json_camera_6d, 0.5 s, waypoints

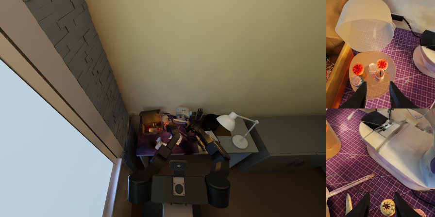R 223 175 1333, -45 -7 89, 79 -48 37, 31. L 60 172 1321, -24 -18 95, 95 -25 19, 29. Camera 1216, -2 -63 -78
{"right": {"position": [0.223, 0.175, 1.333], "rotation": [-0.402, -0.873, -0.278, 0.795, -0.483, 0.367], "gripper": 0.031}, "left": {"position": [0.060, 0.172, 1.321], "rotation": [-0.204, -0.950, -0.235, 0.949, -0.251, 0.192], "gripper": 0.029}}

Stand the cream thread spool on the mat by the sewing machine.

{"right": {"position": [0.226, 0.170, 1.316], "rotation": [-0.404, -0.872, -0.276, 0.795, -0.484, 0.366], "gripper": 0.032}, "left": {"position": [0.060, 0.168, 1.319], "rotation": [-0.205, -0.949, -0.240, 0.948, -0.253, 0.193], "gripper": 0.030}}
